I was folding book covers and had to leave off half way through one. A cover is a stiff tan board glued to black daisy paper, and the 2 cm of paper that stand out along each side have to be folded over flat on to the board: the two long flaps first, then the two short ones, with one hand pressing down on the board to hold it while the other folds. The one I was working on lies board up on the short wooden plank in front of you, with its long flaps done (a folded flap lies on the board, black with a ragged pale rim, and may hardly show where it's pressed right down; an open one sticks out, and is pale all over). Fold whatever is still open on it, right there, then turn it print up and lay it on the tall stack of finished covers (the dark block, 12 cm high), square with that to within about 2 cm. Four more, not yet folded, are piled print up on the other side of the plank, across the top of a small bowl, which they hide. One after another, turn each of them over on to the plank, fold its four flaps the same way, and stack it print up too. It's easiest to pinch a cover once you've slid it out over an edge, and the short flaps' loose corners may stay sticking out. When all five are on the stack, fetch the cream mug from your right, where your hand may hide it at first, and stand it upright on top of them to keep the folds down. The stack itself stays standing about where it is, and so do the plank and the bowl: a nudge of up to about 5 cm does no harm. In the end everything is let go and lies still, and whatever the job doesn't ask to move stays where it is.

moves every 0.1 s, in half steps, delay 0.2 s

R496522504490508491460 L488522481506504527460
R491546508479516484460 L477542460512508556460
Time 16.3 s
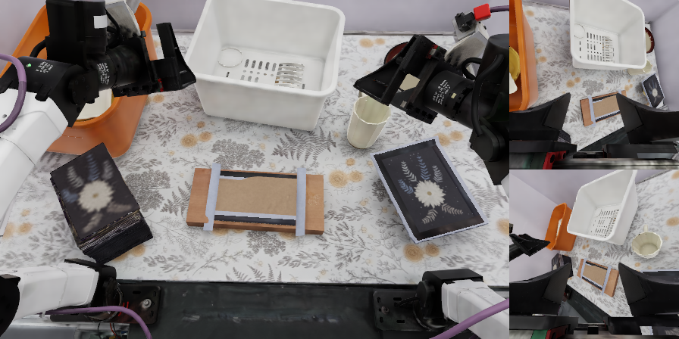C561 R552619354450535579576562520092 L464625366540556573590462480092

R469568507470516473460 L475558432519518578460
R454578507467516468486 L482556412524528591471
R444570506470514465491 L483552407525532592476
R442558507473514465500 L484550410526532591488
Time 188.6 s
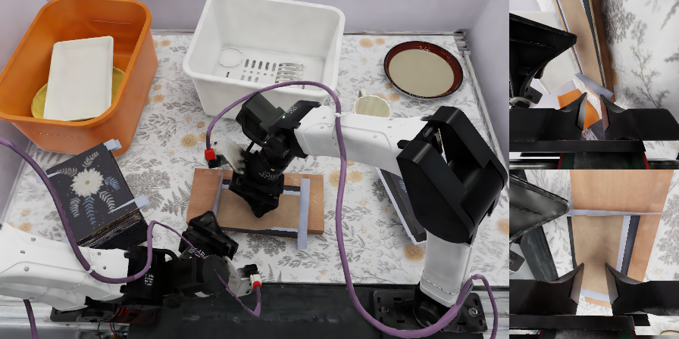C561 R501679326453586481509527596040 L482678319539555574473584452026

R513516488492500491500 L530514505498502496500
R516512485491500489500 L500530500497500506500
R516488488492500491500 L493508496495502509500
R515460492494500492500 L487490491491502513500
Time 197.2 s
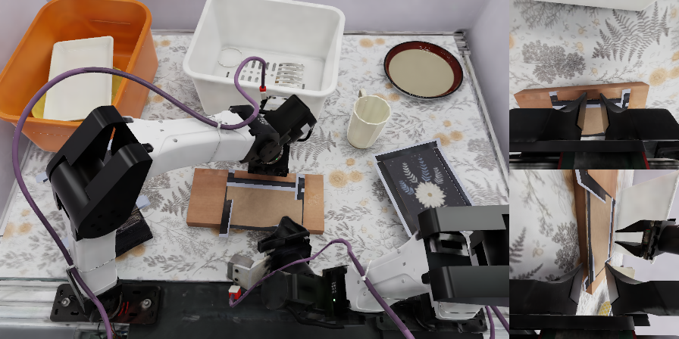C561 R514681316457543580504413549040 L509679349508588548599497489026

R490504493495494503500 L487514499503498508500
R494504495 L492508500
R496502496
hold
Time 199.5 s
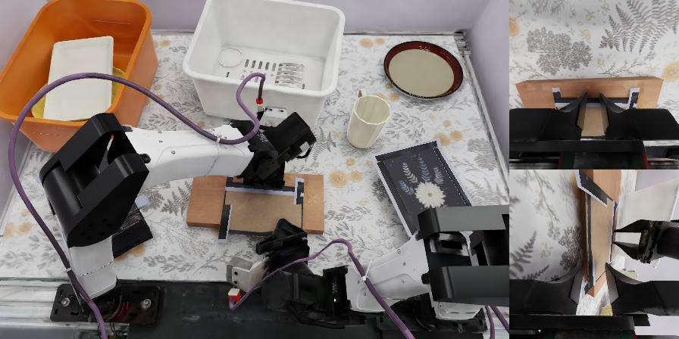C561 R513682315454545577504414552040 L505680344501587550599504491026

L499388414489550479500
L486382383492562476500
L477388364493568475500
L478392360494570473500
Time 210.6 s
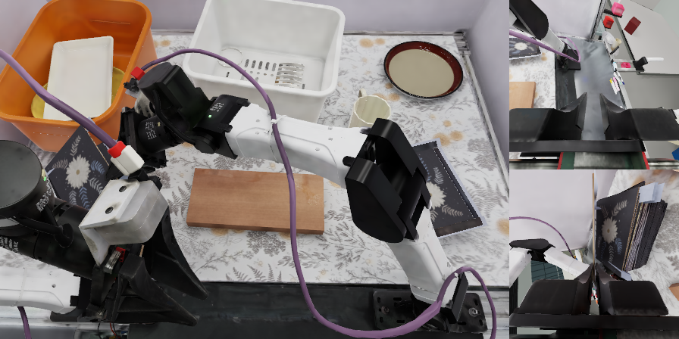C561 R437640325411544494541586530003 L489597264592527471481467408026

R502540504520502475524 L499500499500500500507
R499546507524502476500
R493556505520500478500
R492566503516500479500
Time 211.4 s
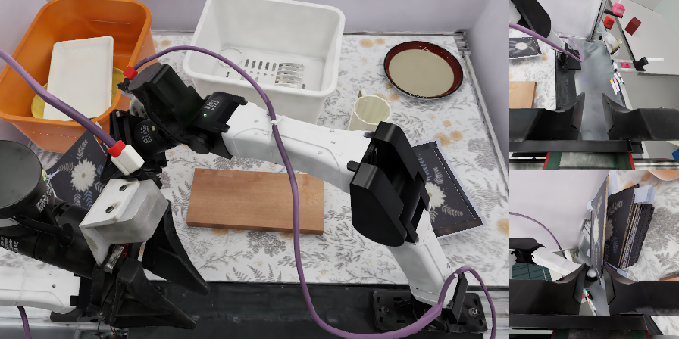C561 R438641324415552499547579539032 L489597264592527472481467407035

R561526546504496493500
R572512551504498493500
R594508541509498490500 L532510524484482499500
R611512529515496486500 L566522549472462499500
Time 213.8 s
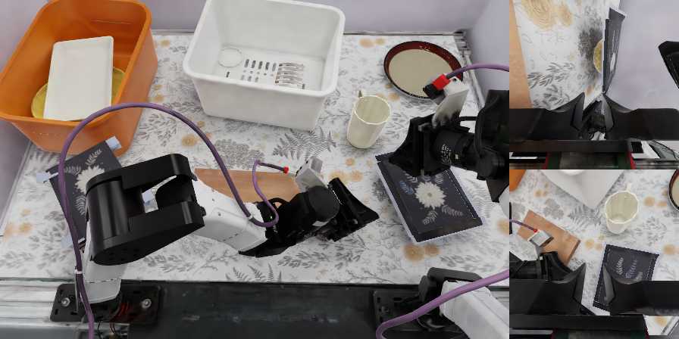C561 R574650341457560567589515543032 L561678320576544548544411512035

R635556505519516479500 L564470525507498490500
R623556500515516484500 L556454521507500490500
R581558500507510493500 L542462522507500493500
R548560500501506499500 L534476519504500496500
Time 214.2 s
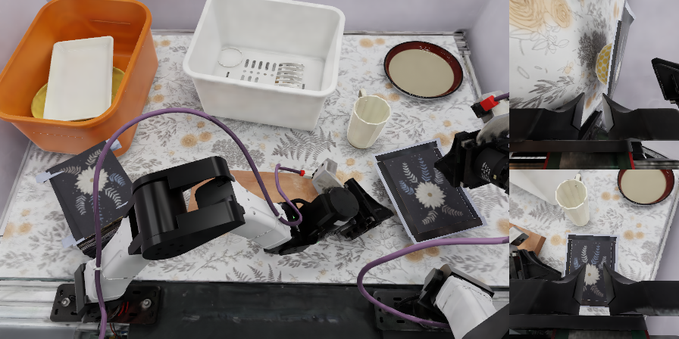C561 R597656340475556579596501529032 L570679324577541549540409512035

R514560502496498504500 L522490514
R500558500493496507500 L515496513
R494552497492496509500 L510494509
R491548495491498510500 L511490512
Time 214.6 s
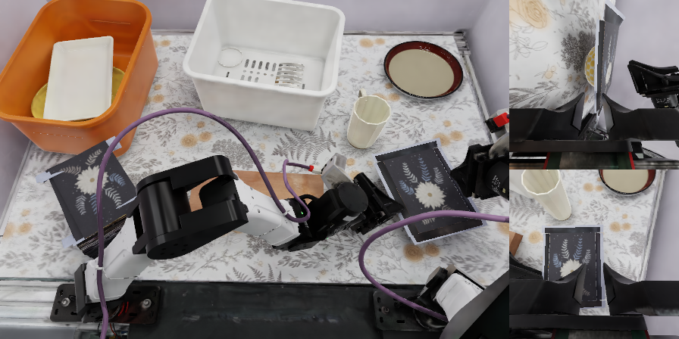C561 R603663340480555581597498525032 L573678324578539549539409512035

R491538495492498509500 L511488512
R493530496492498509500 L512486511
R493526496492498509500 L510488509
R493524496492498509500 L506492505
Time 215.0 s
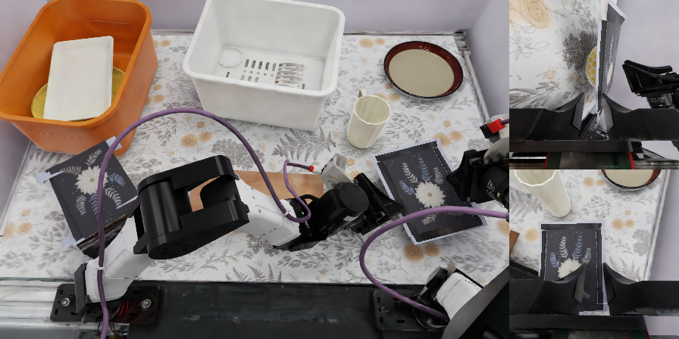C561 R603666340480555581597499525032 L573677325578539549538408512035

R493524496491498510500
R491526495491498510500 L499506501
R491522495492498509500 L499504501
R493514496495498506500
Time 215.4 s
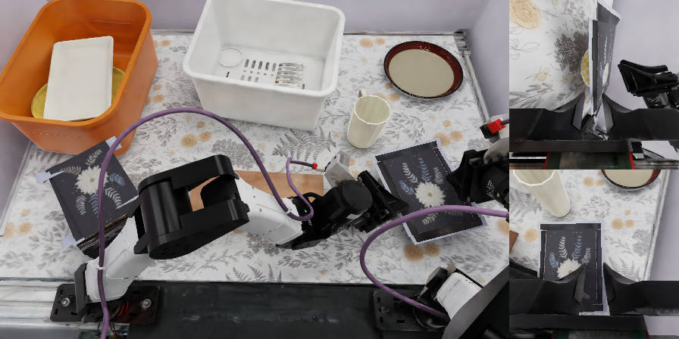C561 R603667340479556580597500525032 L574676325578538549538408511035

R494504497
R497502497
hold
hold
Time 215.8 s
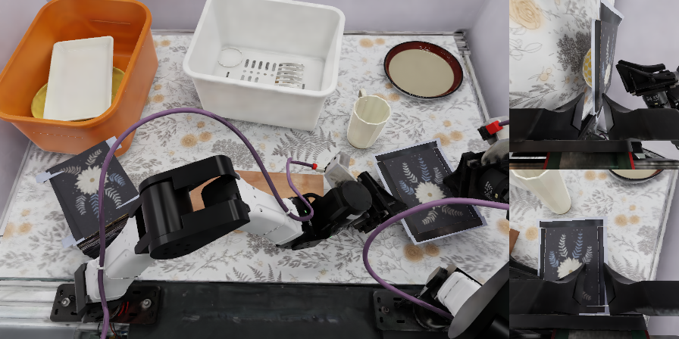C561 R602669339478557579597503525032 L574677325578539549539408511035

hold
hold
hold
hold
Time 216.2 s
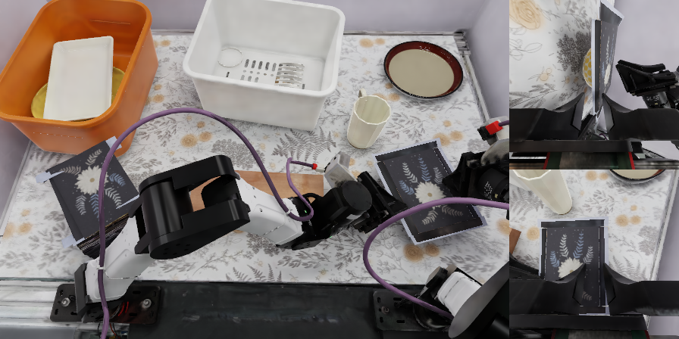C561 R602669339477557579597503526032 L574677325578539549539408511035

hold
hold
hold
R504492504502498504534
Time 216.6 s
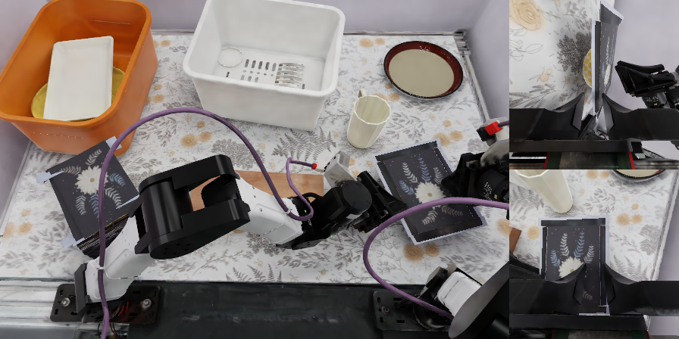C561 R602669339476558578596504526032 L574677325578539549539408511035

R505486507502496507534
R508488509501498511524
R509486514502498513500
R515494516505498510500
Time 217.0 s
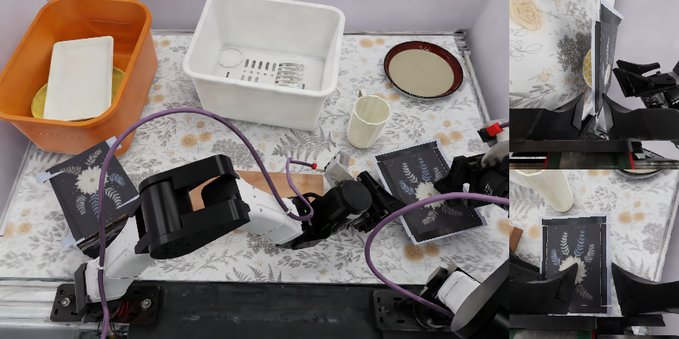C561 R602670339474558577596508526066 L574677325578539549539408511035

R517500517505500507500
R510508509503500505500
R505510507501502501500
R497502503
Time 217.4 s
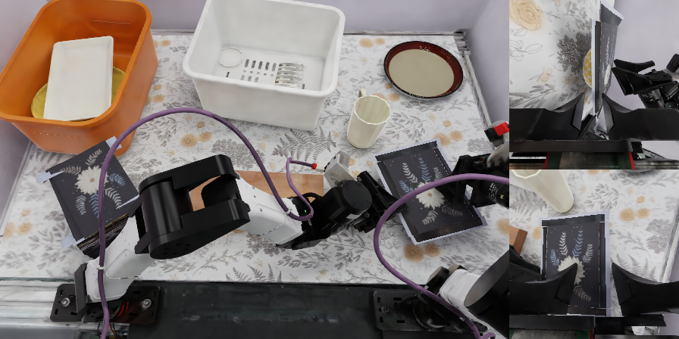C561 R603672339470558576595516526066 L574677325578539549539408511035

R489500501501504499500
R477500496
R470498495
R470498495
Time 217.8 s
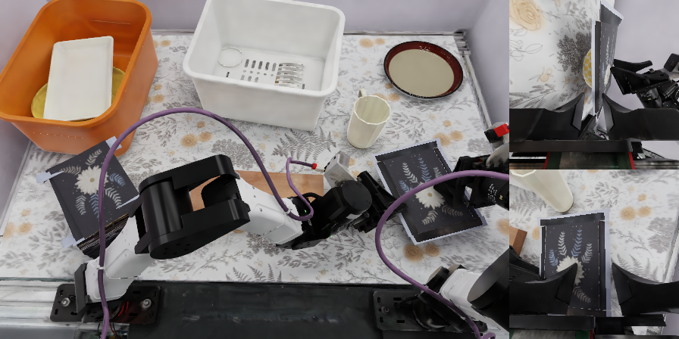C561 R602673338470557576595517525066 L574677325578539549539408511035

R474502496
R484506494497504497500
R491508492496504496500
R500500492494504495500
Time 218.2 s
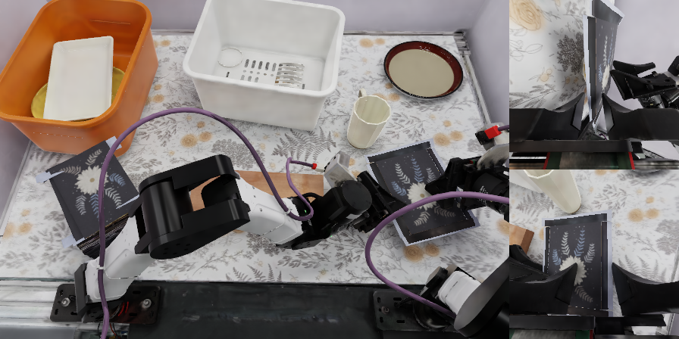C561 R597672338469556577595516527066 L574677325578539549539408511035

R502490489493504493500
R504468496499504489500
R506442505506502481500
R509444511509502481500
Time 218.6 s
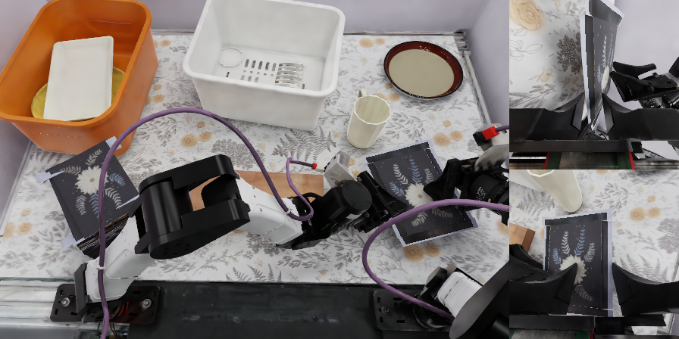C561 R596671336470558576595516526066 L574677325578539549539408511035

R509458511506502484500
R509484505500504492500
R509496502496504496500
R507496504497504495500
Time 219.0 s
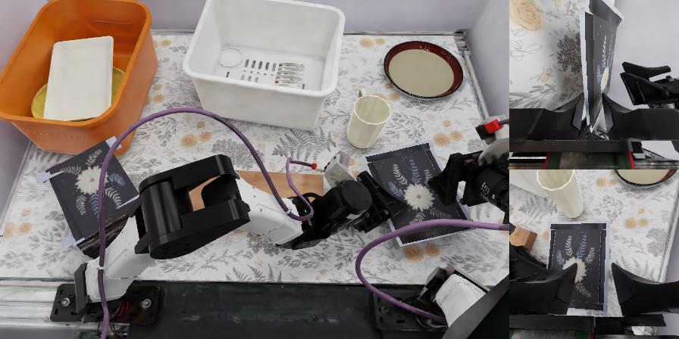C561 R596665337473556579596508527066 L574677325578539549539408511035

R509494505498504496500
R509492505
R509490505
R504494504
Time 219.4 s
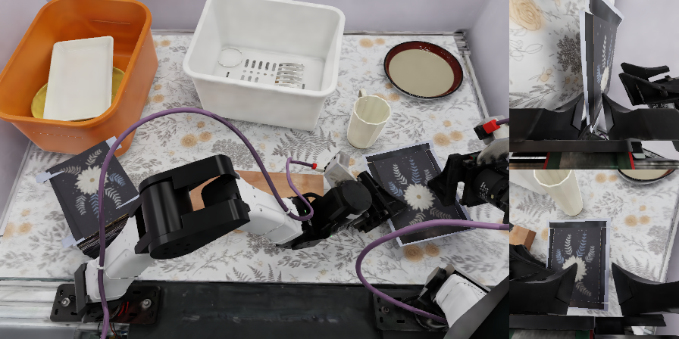C561 R597665337474557578596508526066 L574677325578539549539408511035

hold
hold
hold
R511506485479508500494 L500486500501500499494
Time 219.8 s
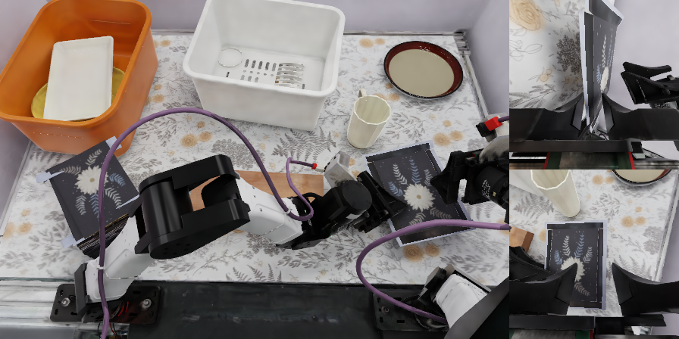C561 R598664338476557578597507525066 L574677325578539549539408511035

R524510470457518497494 L501472501503500497494
R539498468444524493487 L503470500503500497487
R548488468437528489487 L503468500501500499487
R551480467437526487487 L500466500501500499487
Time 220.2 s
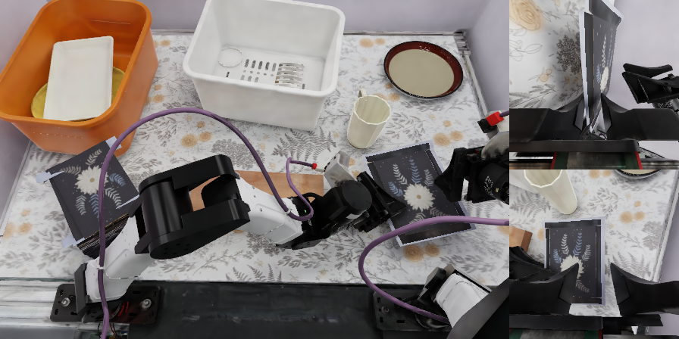C561 R601663337481566572598507520058 L574676325578539549539408511028

R552472469438524485489 L500468500501500499488
R549470472444522485493 L499468499500500500490
R545470476450518484500 L499472499500500503492
R536474489462514488500 L497474497499500504494
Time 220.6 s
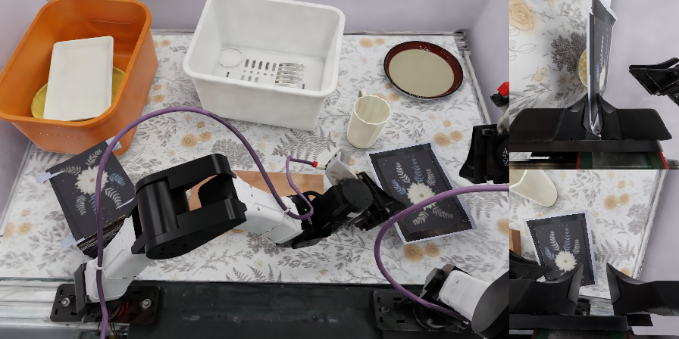C561 R609656337493583555600503508041 L574673325579537549537408510009

R530476503474508490500 L496474499499500507495
R517490499483506495500 L496472499498498509495
R508498494489504498500 L493472499496498513500
R501506487492502500500 L497454489498498509500
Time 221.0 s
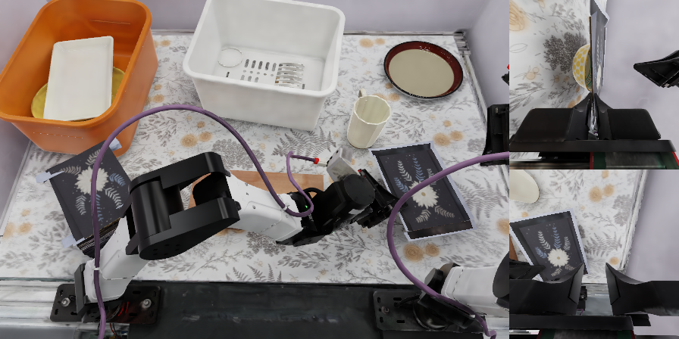C561 R615650340501590544600497503040 L575669325579537549537408510004

R499506489494502500500 L500438479499500504500
R500506492 L499452480500500503504
R501506493 L498470485
R500504494 L499484489
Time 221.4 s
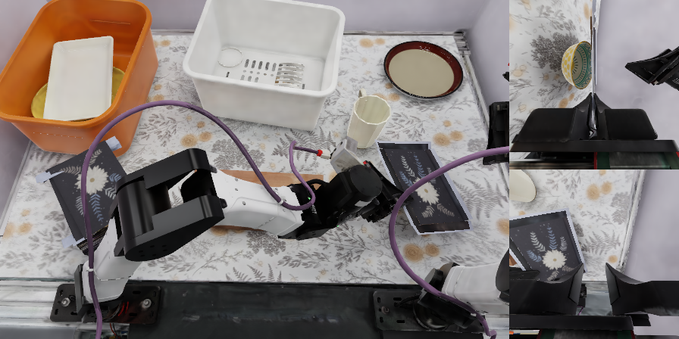C561 R615650339502590543600497502040 L575662325578538549538408510002

R500504494 L500492492
R498504496 L500488494
R500504497 L500486494
L501484496
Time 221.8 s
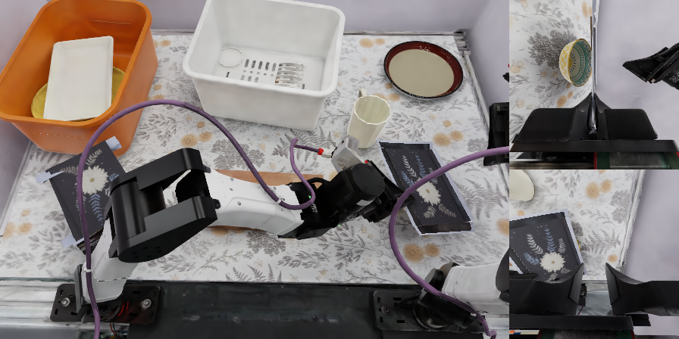C561 R615650338502591542600497502040 L575661324578539549539409511002

L503482497
L503484500
L501490501
hold
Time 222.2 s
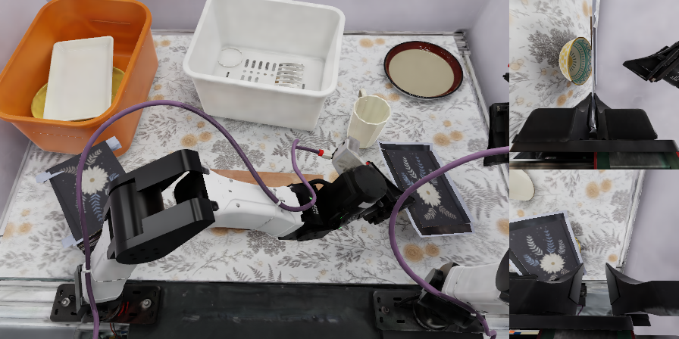C561 R615650338502591542600497502040 L575660323578539549539408510002

L499504501
L500506500
L500504500
L500504500
L500504500
L500504500
L500504500
L500504500
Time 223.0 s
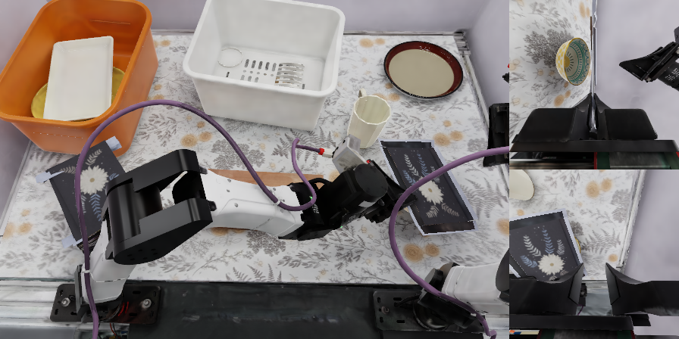C561 R615651338502591541600497502040 L575659324578538550538408510002

L500504500
L463502496517516523500
L429498493537532546500
L389474495559546563500
L363456501572552572500
L352448515582554579500
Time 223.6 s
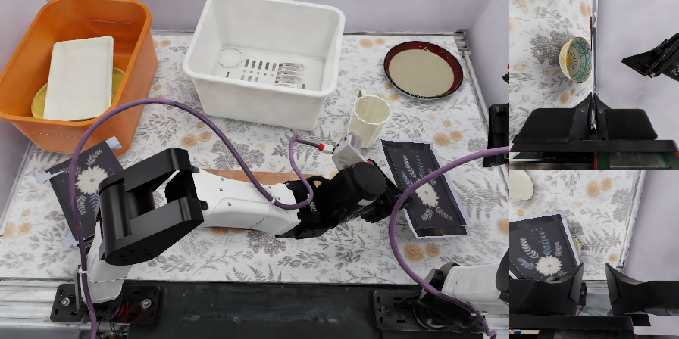C561 R615651338502591541600497502040 L570656322578542547549413496002

L351456520588556587500
L350484524591554600500
L347502530592554607500
L350508532591556611500
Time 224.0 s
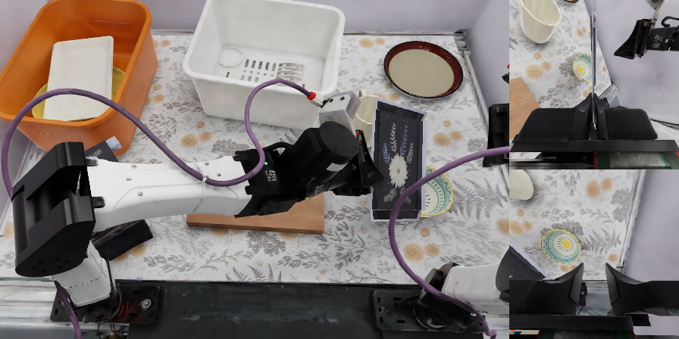C561 R615651338502591541600497502040 L550638326575544550566441453002

L349500537591558608500
L346512537584562613500
L343528534579564616500
L347546533568566619500
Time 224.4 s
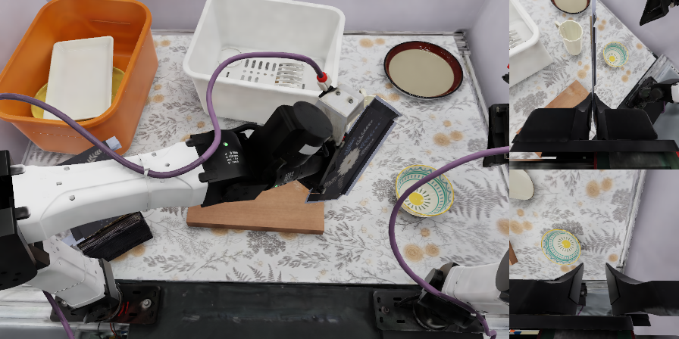C561 R615651338502591541600497502040 L531635329565555552563499423002

L349562531559566623500
L351586528544562619500
L354600525532558614500
L392600522519542584500
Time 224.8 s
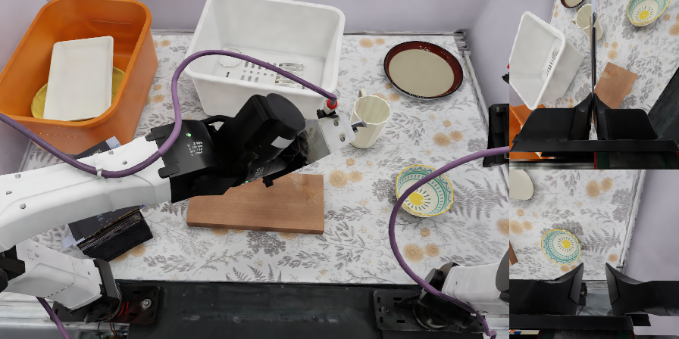C561 R615651338502591541600497502040 L512636334552565555528548417002

L429590520512528556500
L464580511503514530500
L485574505501504514500
L489568501498500509500
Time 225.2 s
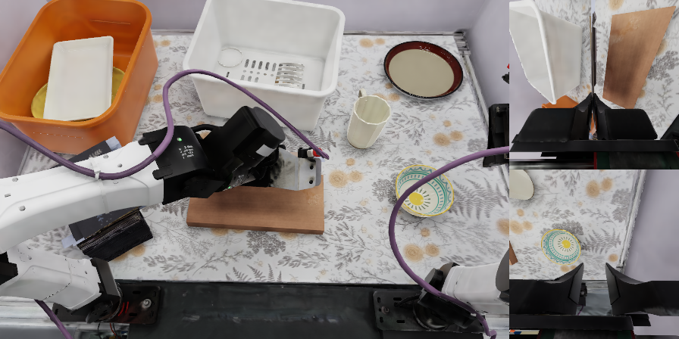C561 R615651338502591541600497502040 L499647336538576553498558419002

L486570495496500510500
L486558495495500512500
L487546496496500510500
L489536498496500510500
